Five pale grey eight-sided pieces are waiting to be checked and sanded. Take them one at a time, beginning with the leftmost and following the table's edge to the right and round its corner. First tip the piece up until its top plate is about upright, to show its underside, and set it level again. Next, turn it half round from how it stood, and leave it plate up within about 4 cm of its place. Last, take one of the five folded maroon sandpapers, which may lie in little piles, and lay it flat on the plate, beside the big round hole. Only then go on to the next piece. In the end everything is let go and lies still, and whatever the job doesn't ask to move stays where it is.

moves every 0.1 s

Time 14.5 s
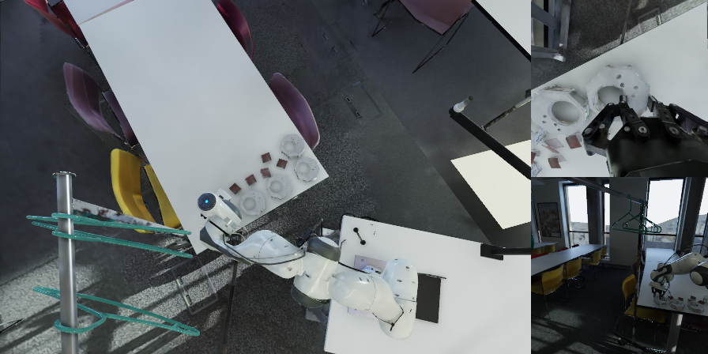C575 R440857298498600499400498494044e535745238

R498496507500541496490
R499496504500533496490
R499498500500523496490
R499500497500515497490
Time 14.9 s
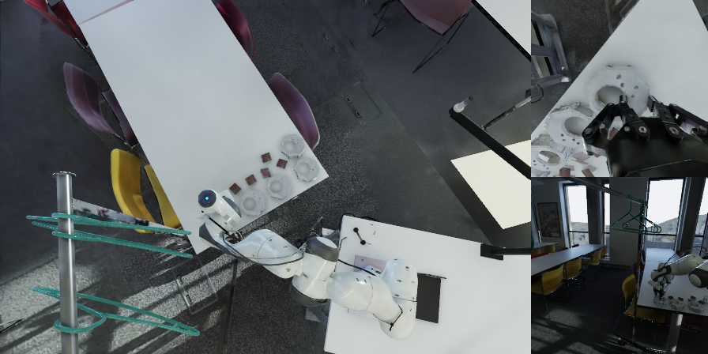C575 R440857301498600499404498526044e534747238

R499501495500509497490
R498502495500505497490
R498501495500503497490
R498502495500502497490
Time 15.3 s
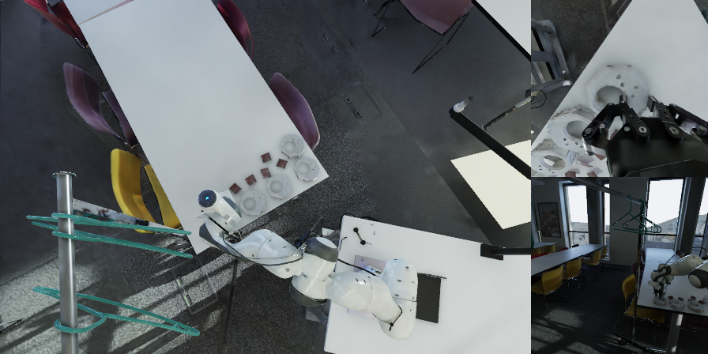C575 R440858301498600499405498531044e534748238

R498503494500501497490
R498503494500501497490
R498503494500501497524
R498503494500501497524
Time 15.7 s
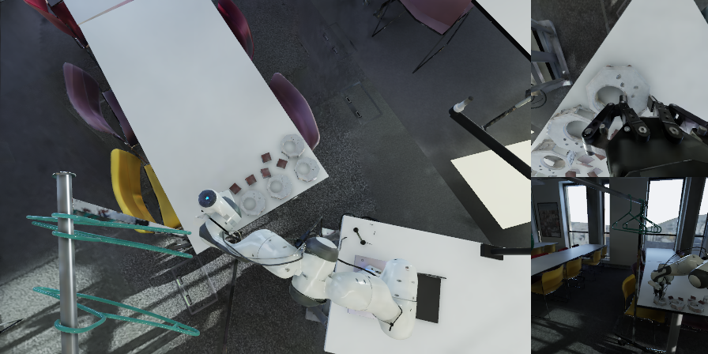C575 R440858301498600499405498531048e534748238

R498503494500501497524
R497501495500501497517
R497498496500501497508
R498495497
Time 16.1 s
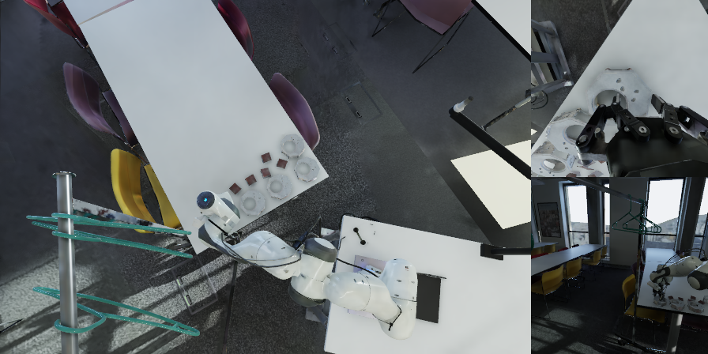C575 R440860300500600499405500532068e533750238

R499495499
R501497501
R502499501
R502501501
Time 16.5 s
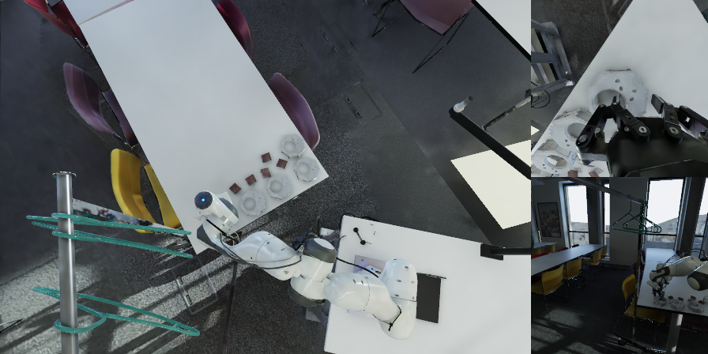C575 R440859300501600499405501532068e533750238

R502501500
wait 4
R501493500
R501487500
R501476500
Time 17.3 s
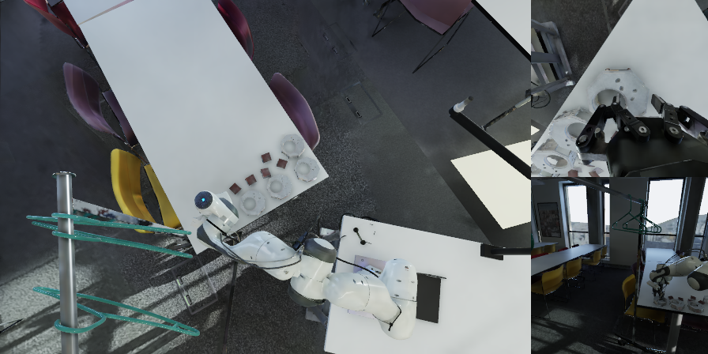C575 R440858300501600499405501532068e533750238

R501466500
R506464506500492500500
R512467512500485500500
R523479526500469499500
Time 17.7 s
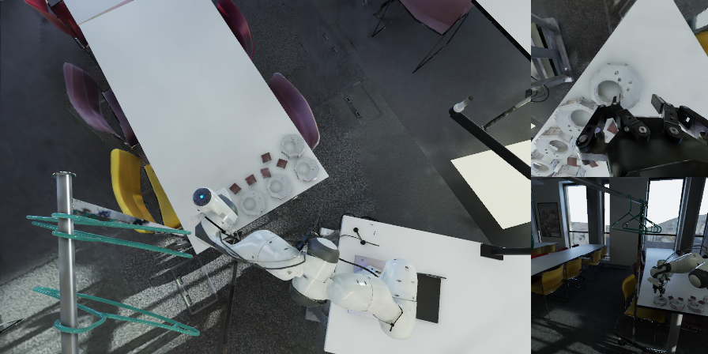C575 R439850303500600500403500524068e534747239

R533489539499457499500
R539495548499447499500
R541497551498441499500
R536497546498444500500
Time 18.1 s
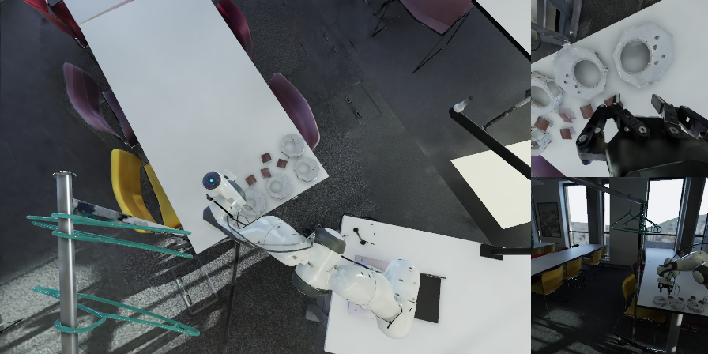C575 R450849319502600501403502475068e538745247

R530496539498448501500
R521498529499457501500
R515500521500464502500
R507501512500474502500
